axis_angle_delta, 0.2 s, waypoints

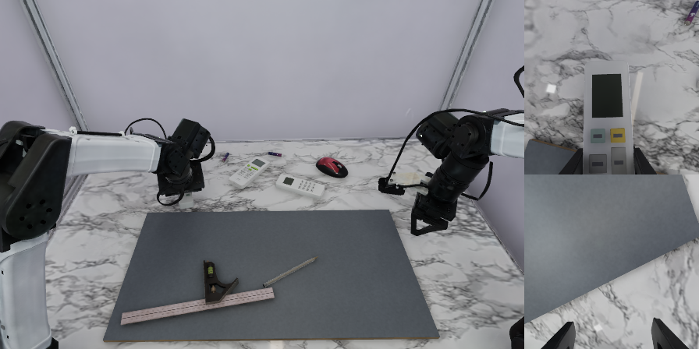R 269 -302 123, 8 15 -99, 87 -50 -1, 59. L 447 222 87, 59 13 -80, 21 -98 -1, 34. Camera -186 36 656, 76 -2 -65, -3 -100 -1

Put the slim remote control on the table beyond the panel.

right position: 0.0 0.0 0.0; rotation: -0.99 -0.05 -0.11 0.1; gripper: 5.8
left position: 4.1 -0.1 0.7; rotation: -0.11 -0.13 0.99 4.8; gripper: 0.0
